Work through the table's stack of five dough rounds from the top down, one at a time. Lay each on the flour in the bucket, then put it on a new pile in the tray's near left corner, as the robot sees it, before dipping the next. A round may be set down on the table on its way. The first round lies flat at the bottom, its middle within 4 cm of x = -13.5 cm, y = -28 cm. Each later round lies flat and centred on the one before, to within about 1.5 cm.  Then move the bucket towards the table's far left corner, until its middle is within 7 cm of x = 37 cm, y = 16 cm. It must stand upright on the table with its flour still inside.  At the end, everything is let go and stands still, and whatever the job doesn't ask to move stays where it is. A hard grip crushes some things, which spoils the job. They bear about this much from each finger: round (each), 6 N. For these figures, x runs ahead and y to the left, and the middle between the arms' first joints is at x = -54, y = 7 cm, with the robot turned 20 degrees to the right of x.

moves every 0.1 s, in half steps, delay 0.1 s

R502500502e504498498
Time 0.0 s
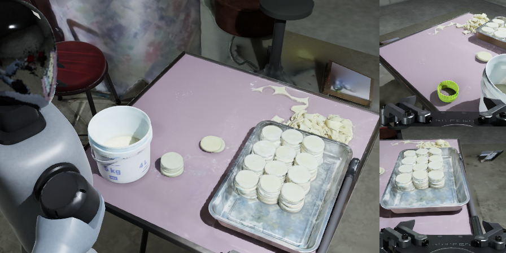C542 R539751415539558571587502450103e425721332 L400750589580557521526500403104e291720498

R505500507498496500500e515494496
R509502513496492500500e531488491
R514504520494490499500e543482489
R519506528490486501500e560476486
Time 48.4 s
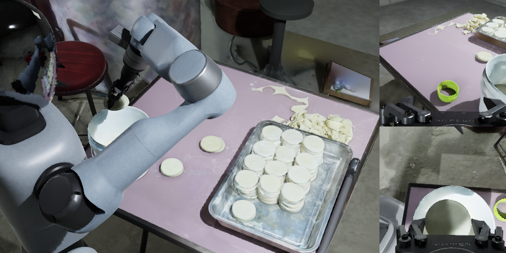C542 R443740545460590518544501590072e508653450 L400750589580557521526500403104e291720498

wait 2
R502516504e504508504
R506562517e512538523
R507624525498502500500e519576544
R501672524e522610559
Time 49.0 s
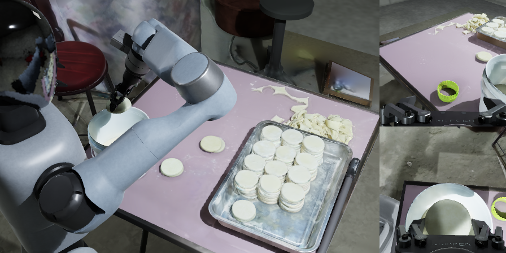C542 R444748548461590520544499590072e509659453 L400750589580557521526500403104e291720498

R484696516e518630560
R467696507e508638555
R452678495e499630544
R451640489500498502500e493606531
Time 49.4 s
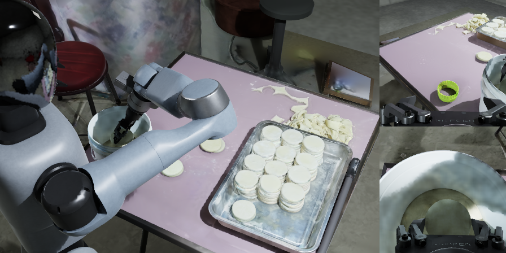C542 R441787552462590519545500589072e511682464 L400750589580557521526500403104e291720498

R465586488e494566517
R485534494e497528506
R496506502
hold
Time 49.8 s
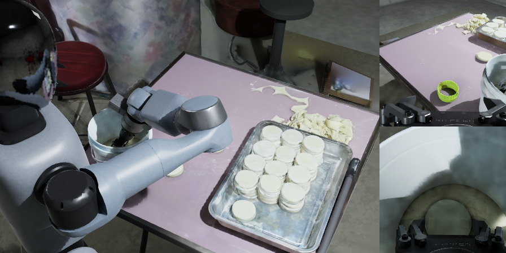C542 R436802550461590519544500590072e511695467 L400750589580557521526500403104e291720498

hold
hold
R500502502500500502510
R500502500500500502510
R500500500500500500508
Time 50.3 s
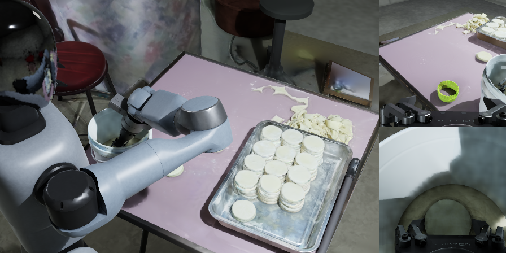C542 R436802551461590519544500590077e511695467 L400750589580557521526500403104e291720498

hold
hold
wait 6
R500500500500500500495
R500500500500500500495
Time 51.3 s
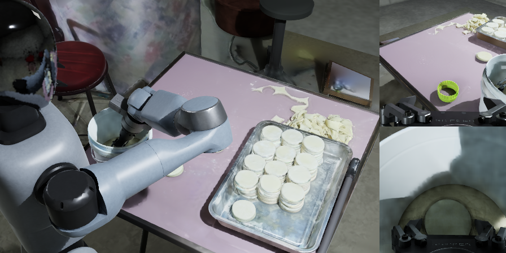C542 R436802550461590519544500590081e511695467 L400750589580557521526500403104e291720498

R500500500500500500495
R500500500500500500495
R500500500500500500495
R500500500500500500495
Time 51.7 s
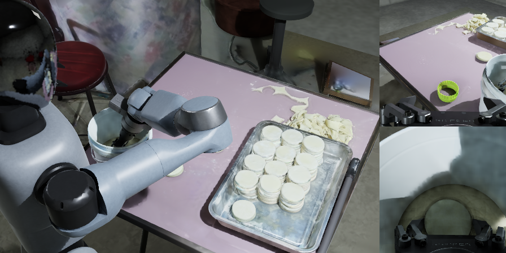C542 R436802550461590519544500590075e511695467 L400750589580557521526500403104e291720498

hold
hold
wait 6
R500484500
R500468500
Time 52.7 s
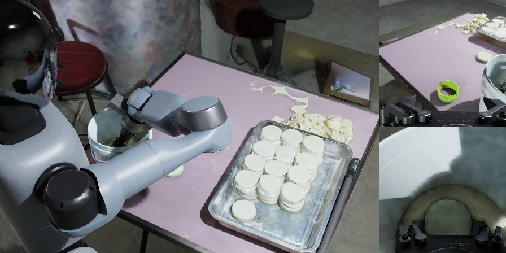C542 R436802550461590519544500590072e511695467 L400750589580557521526500403104e291720498

R500432500
R500406500
R500394504e495418487
R500396502e489412487
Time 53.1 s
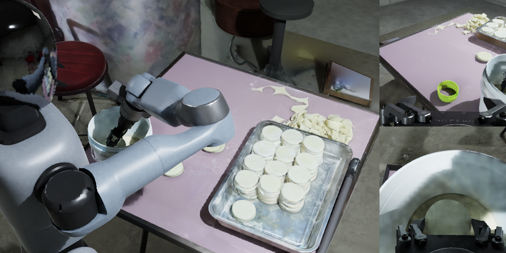C542 R435787550460590519544501590072e511686465 L400750589580557521526500403104e291720498

R510400497
R517400494
R536412484
R551422475e498420447
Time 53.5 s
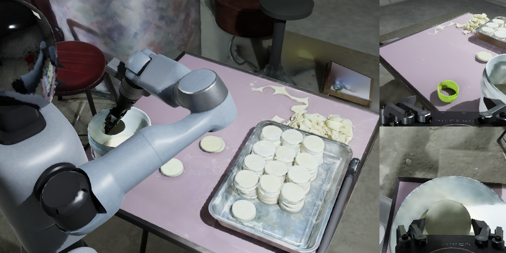C542 R438767549460590519544500590072e511671460 L400750589580557521526500403104e291720498

R557442474e496426447
R561456474
R536482482
R513496495
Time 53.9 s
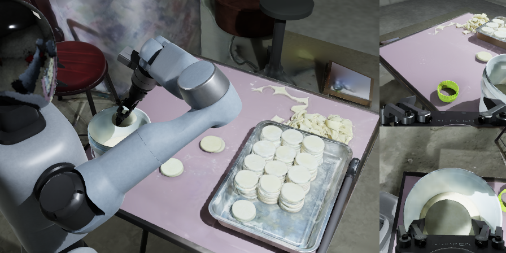C542 R448755544460590519544500590072e511660450 L400750589580557521526500403104e291720498

hold
hold
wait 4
R516502500500504500500e505502492
R564510501502514500500e518508468
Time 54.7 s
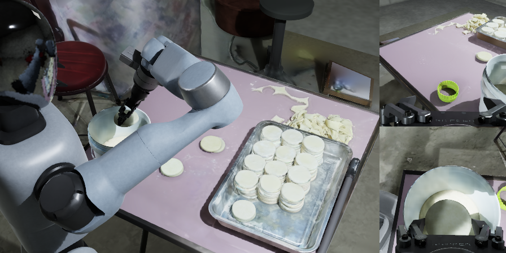C542 R449755544461590519544500590072e511659449 L400750589580557521526500403104e291720498

R629522498504530500500e535516435
R685538484504544500500e546526404
R718552459504552500500e549536383
R733570426502558500500e543544366
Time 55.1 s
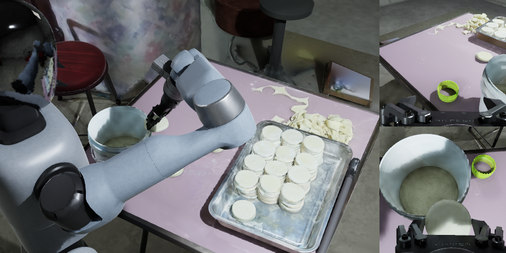C542 R472759543465589528560498580072e517662438 L400750589580557521526500403104e291720498

R727584393500560502500e531548359
R703592367498558502500e517548361
R673594354496554502500e504546370
R628588359496544504500e496542389
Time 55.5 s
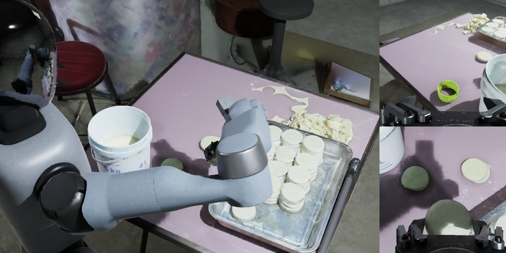C542 R519775523480589541588497548072e524671409 L400750589580557521526500403104e291720498

R587572383496534504500e491534417
R548544427496520502500e493520451
R517516472498508502500e496508481
R502502496
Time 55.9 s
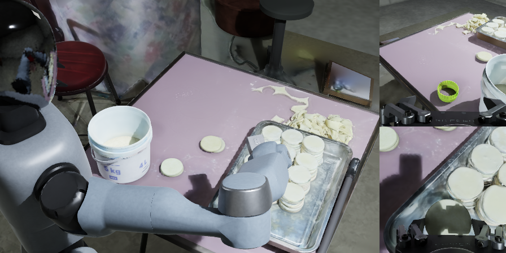C542 R539790499489590542597500525072e523678391 L400750589580557521526500403104e291720498

hold
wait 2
R504532500e505514509
R504590500e515538528
R498608496e517544532
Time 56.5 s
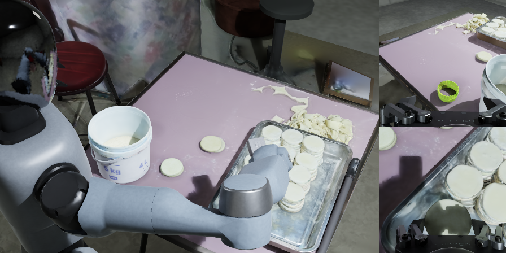C542 R540792499489590543597500524072e523679392 L400750589580557521526500403104e291720498

R497562494e508526517
R502514498
R504496502
hold
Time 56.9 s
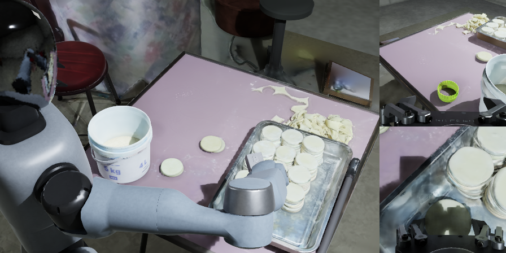C542 R539806498489590542597501524072e525685396 L400750589580557521526500403104e291720498

hold
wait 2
R502498502502500498513
R502500502502500498513
R498500500500500500510
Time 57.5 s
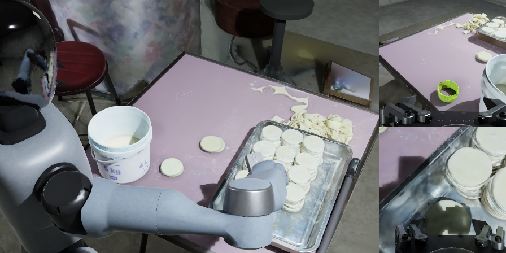C542 R540805499489590543597500524079e525685396 L400750589580557521526500403104e291720498

hold
hold
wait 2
R500484500
R500468500
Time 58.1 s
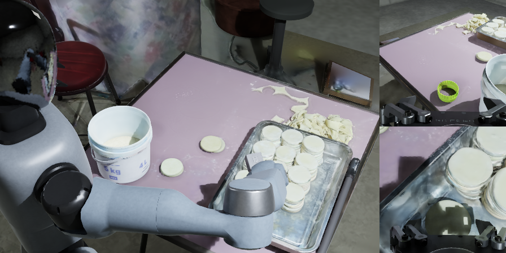C542 R539805499489590543597500524085e525685396 L400750589580557521526500403104e291720498

R500448502
R498434502
R497426506
R495428508e487454493
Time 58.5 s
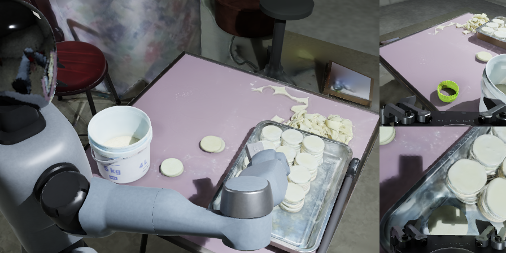C542 R539794499489590542597500524085e524680392 L400750589580557521526500403104e291720498

R491428509e486450499
R489430507
R494460503
R498488500
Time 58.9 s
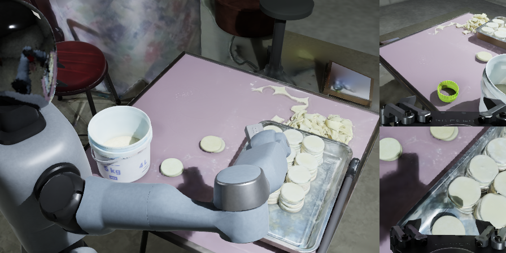C542 R538780500490590543597500524085e521673391 L400750589580557521526500403104e291720498

R498502496
R498502498
R500502498
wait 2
R495506510498494500500e505502513
R479514542498476496500e517510550
R451530585497454492500e528526596
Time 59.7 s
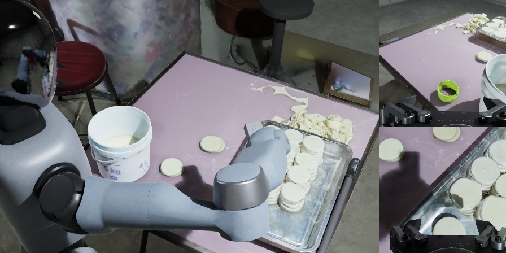C542 R537780501489590542597500525085e521672391 L400750589580557521526500403104e291720498

R413548617497436494500e532548634
R373564635496426498500e525576658
R345574632498424502500e511602662
R326574620499430508500e492616652
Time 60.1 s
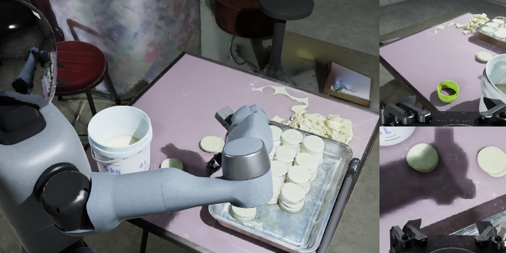C542 R520789522477592532576497565085e527681416 L400750589580557521526500403104e291720498

R333568595501442510500e476616628
R360552568501456510500e472598596
R414532537501476508500e478564556
R468512519502492504500e490526521
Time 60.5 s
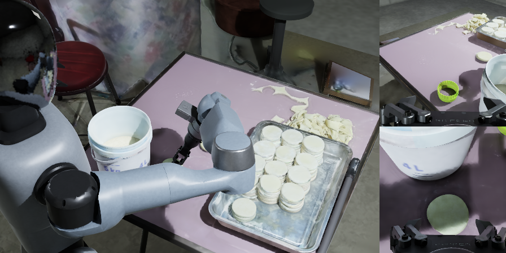C542 R484802542460590517539500592085e523704444 L400750589580557521526500403104e291720498

R498502504
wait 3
R498504502
R498508500500502500500
R498510498500504500500
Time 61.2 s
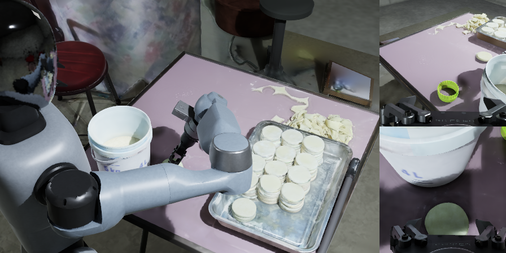C542 R483804543459590516537500593085e522706446 L400750589580557521526500403104e291720498

R498510498
R498510498500504500500e500490502
R498512498e499486506
R500512498
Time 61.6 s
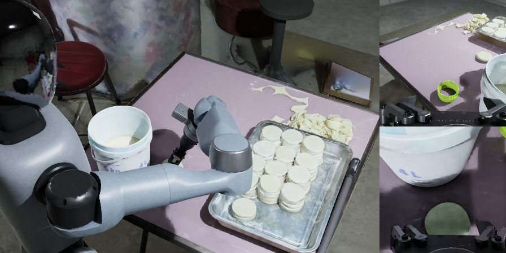C542 R482806543459590518540500592085e522706446 L400750589580557521526500403104e291720498

R498510500
R500510500
R500512500
R500512500
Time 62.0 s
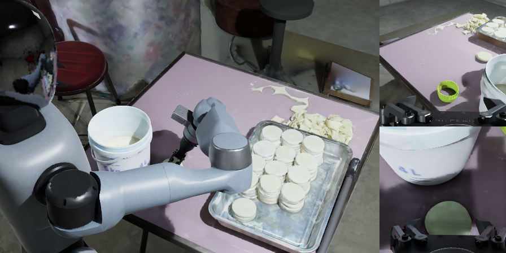C542 R482807543460590518540500592085e522706446 L400750589580557521526500403104e291720498

R500508500e497492508
R500506500e497490508
hold
hold
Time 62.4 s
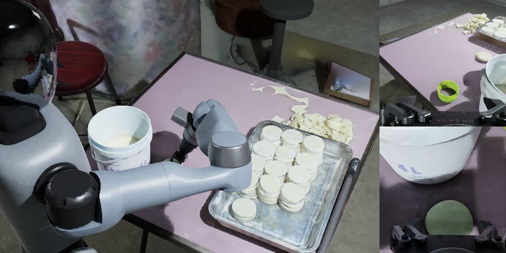C542 R482809543460590517540500592085e522705447 L400750589580557521526500403104e291720498

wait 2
R502500500500500500495
R500500500500500500495
R500500500500500500495
R500500500500500500495
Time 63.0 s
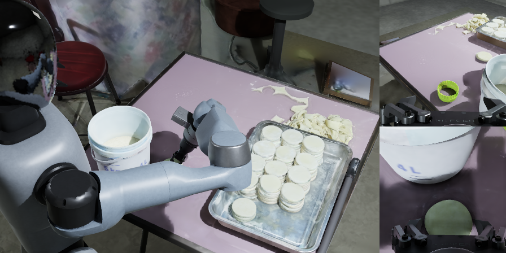C542 R482809543460590517540500592081e522705447 L400750589580557521526500403104e291720498

R500500500500500500495
R500500500500500500495
R500500500500500500495
hold
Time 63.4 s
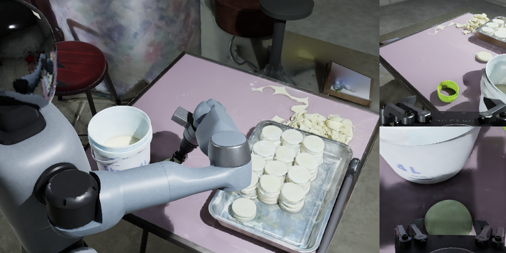C542 R482809543460590517540500592076e522705447 L400750589580557521526500403104e291720498

hold
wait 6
R500484500
R500468500
R500428500
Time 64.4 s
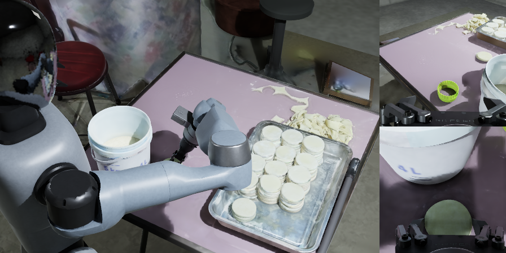C542 R482808543460590517540500592074e522705447 L400750589580557521526500403104e291720498

R500398502
R501382506502502500500
R500386502
R500388500
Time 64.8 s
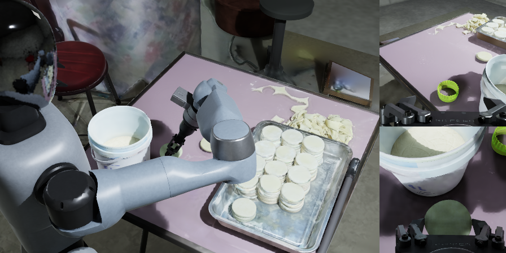C542 R482788543460590517541501591074e523694444 L400750589580557521526500403104e291720498

R500388502
R485396504502502498500
R471404505
R438422501
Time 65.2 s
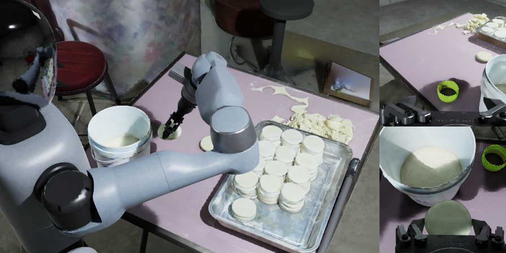C542 R482769543460590518542500591074e523684441 L400750589580557521526500403104e291720498

R417434505500500500500
R401442504e480448520
R403440504502500500500e476438522
R409444502
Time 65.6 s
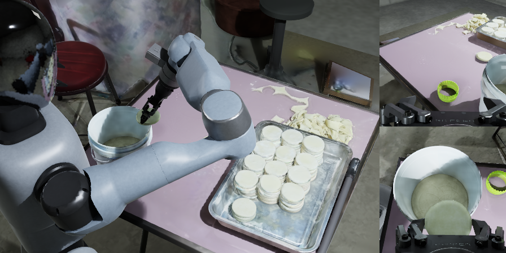C542 R463752544460590519543501590074e520674444 L400750589580557521526500403104e291720498

R407446500
R415450503e467446523
R431456503502500500500e464438518
R472478501
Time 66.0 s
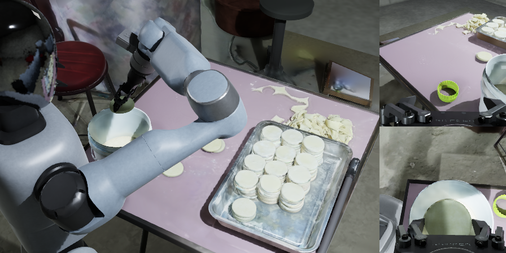C542 R445742545459589519544501590074e514665449 L400750589580557521526500403104e291720498

R494496499
hold
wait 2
R503528508e501514510
R505598525498502500500e506552535
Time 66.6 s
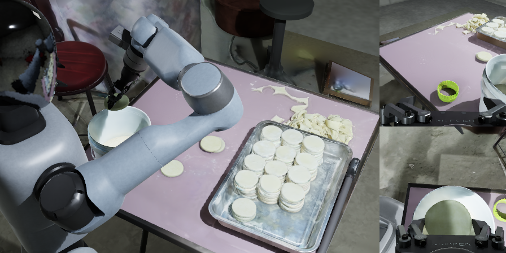C542 R443741545460590520544500590074e512663451 L400750589580557521526500403104e291720498

R502686534e508600561
R483742524e503634571
R461748504e493644566
R447708488e487628551
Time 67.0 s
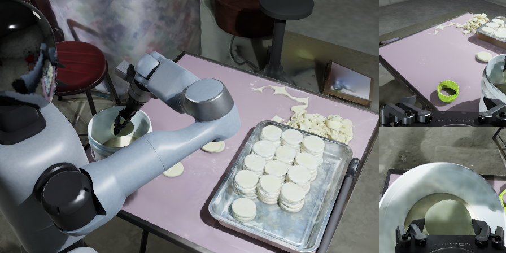C542 R444773552461590520545499589074e513678460 L400750589580557521526500403104e291720498

R457632485498498502500e487586529
R481550494e495536512
R498508504
hold
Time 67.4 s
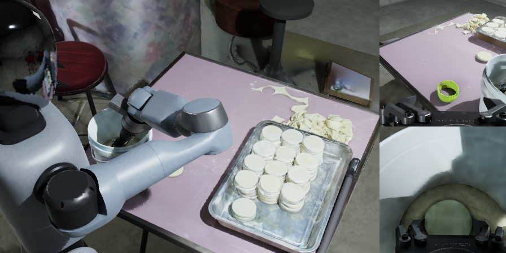C542 R436802550461590518544501590074e511696467 L400750589580557521526500403104e291720498

hold
hold
R498500502502500500510
R498500502502500500510
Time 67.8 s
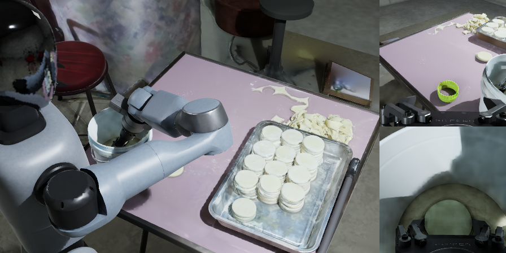C542 R436802550461590519544501590074e511697467 L400750589580557521526500403104e291720498

R498500498500500500508
hold
hold
hold
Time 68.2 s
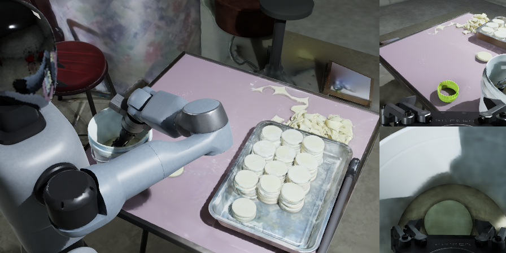C542 R436802550461590519544500590083e511697467 L400750589580557521526500403104e291720498

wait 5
R500498500500500500495
R500498500500500500495
R500500500500500500495
R500500500500500500495
R500500500500500500495
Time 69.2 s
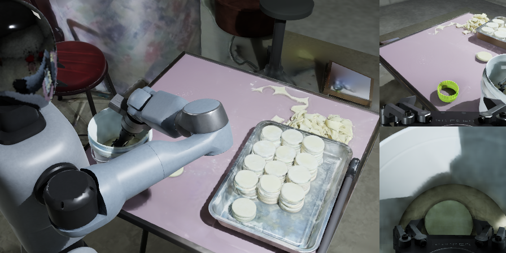C542 R436802550461590519544500590078e511697467 L400750589580557521526500403104e291720498

R500500500500500500495
hold
hold
hold
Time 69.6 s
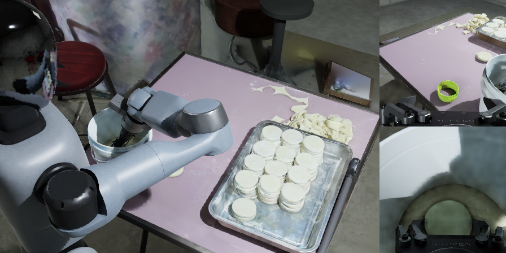C542 R436802550461590519544500590074e511696467 L400750589580557521526500403104e291720498

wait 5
R500484500
R500468500
R500432502
R500406502
R500392504e495414489
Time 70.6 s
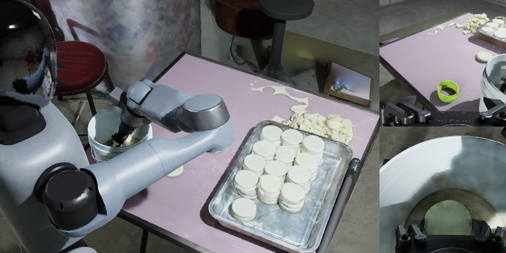C542 R436793550461590519544501590074e512691465 L400750589580557521526500403104e291720498

R500396502e489408489
R510400497
R515402494
R534412486
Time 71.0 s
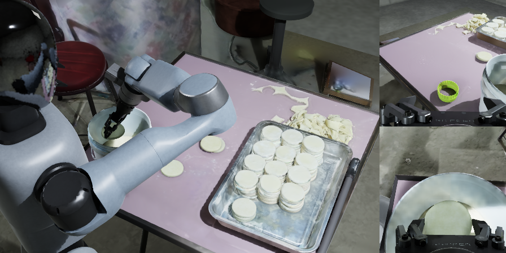C542 R437771549461590519544501590074e511674461 L400750589580557521526500403104e291720498

R551422477e497418449
R559442474e496422447
R561458472
R534482482
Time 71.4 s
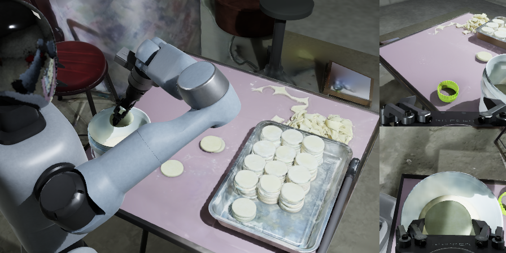C542 R446757545460590519544500590074e511661452 L400750589580557521526500403104e291720498

R511494495
hold
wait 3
R516504502500502500500e505502494
R562512501502514500500e517508470
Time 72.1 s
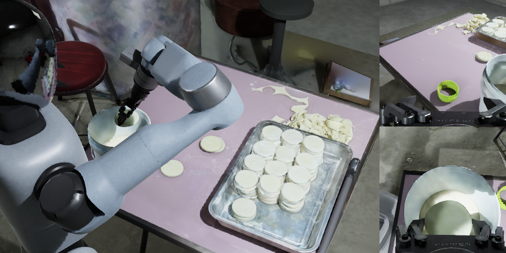C542 R449755543461590519544500590074e513660447 L400750589580557521526500403104e291720498

R629524498504532500500e535518435
R683540483504544500500e546528404
R714558456504552500500e547536384
R729572426502558500500e540542370
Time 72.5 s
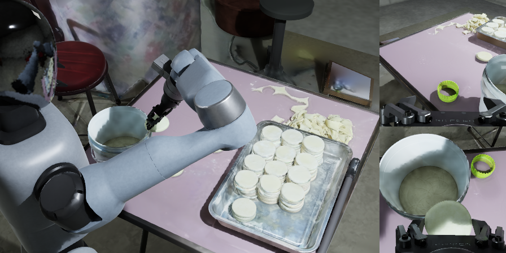C542 R478761542467589531564497577074e519664434 L400750589580557521526500403104e291720498

R725586391498558502500e531546362
R701594367498556504500e517548363
R672596355496554504500e506548372
R632590359496546504500e496542391
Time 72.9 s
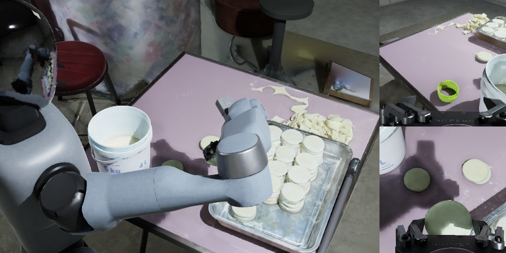C542 R523777519481589542590498544074e524672407 L400750589580557521526500403104e291720498

R589572385496534502500e491532417
R548546427496520502500e493520451
R513518471498508502500e498508482
R505504494
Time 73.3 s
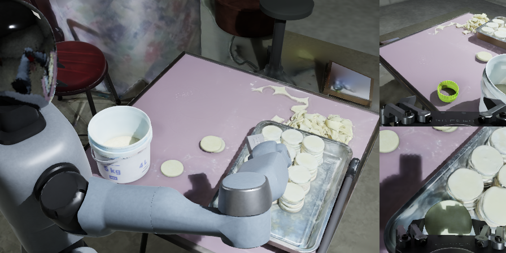C542 R539790499489590542597500525074e523678392 L400750589580557521526500403104e291720498

hold
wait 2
R502528498e505512509
R502578498e513530526
R496592498e515536530
